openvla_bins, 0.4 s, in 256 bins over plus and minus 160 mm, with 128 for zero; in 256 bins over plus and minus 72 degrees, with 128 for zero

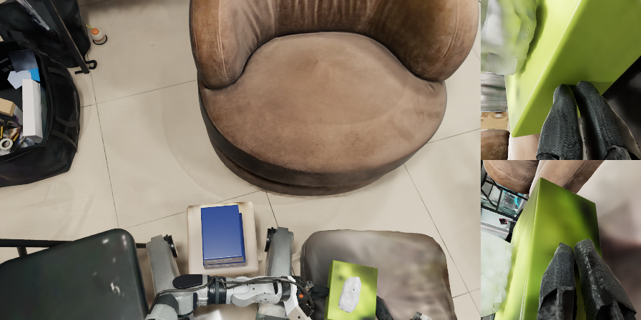R 334 348 964, -30 -73 62, 55 40 74, 0. L 210 328 976, 92 15 35, -35 69 63, 0. Camera 1524, 1 -40 -92

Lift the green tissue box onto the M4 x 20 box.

129 128 128 128 128 129 0 128 128 128 128 127 128 0
